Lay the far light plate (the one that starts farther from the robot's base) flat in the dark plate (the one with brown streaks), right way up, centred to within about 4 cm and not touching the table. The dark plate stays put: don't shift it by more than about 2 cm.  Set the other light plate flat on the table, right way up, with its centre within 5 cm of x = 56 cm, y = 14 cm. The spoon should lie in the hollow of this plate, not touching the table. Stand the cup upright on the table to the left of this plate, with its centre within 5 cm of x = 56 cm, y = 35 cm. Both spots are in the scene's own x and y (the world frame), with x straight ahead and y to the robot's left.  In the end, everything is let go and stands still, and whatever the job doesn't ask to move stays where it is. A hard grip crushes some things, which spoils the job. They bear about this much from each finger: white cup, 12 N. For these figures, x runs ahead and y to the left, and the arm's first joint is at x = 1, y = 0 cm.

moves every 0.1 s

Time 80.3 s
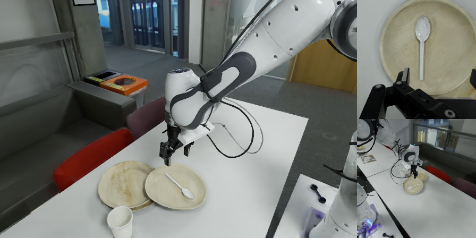C531 R498646407499600496426496433088e585517359

hold
hold
hold
hold
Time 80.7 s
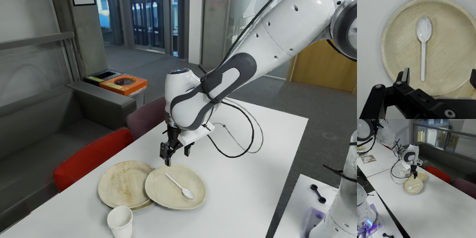C531 R498646407500600496425498433088e585517358

hold
hold
hold
hold
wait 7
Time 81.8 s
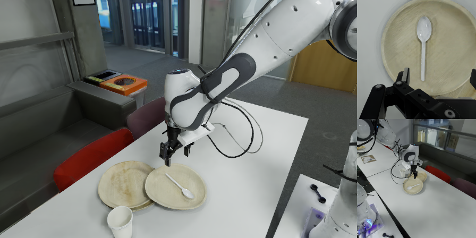C531 R498646407500600496425498433088e585517359

hold
hold
hold
hold
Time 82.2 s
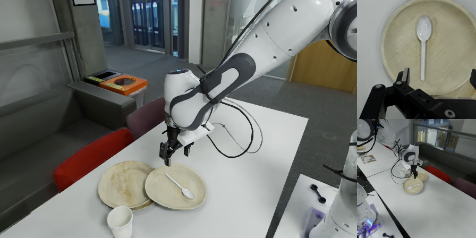C531 R498646407500600496425498433088e585517359

done
